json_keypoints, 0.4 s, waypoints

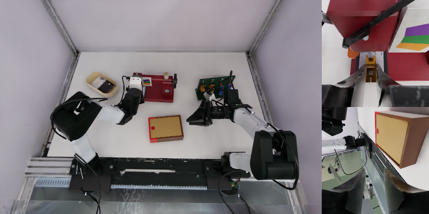R 192 -144 136, 15 91 -38, 4 -39 -92, 30. L 384 120 71, 94 -6 -34, -6 -100 -1, 14. Camera -147 -22 874, 48 2 -88, 2 -100 -1
{"right": {"points": [173.1, -253.6, 181.4, 190.5, -134.4, 158.9, 192.6, -153.7, 113.1]}, "left": {"points": [271.6, 126.7, 112.0, 383.2, 103.0, 71.0, 385.3, 137.1, 71.2]}}

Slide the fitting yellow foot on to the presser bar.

{"right": {"points": [173.2, -253.6, 181.3, 190.5, -134.3, 159.2, 192.7, -153.8, 112.9]}, "left": {"points": [275.8, 126.5, 113.2, 387.8, 109.8, 72.2, 389.0, 129.7, 72.4]}}
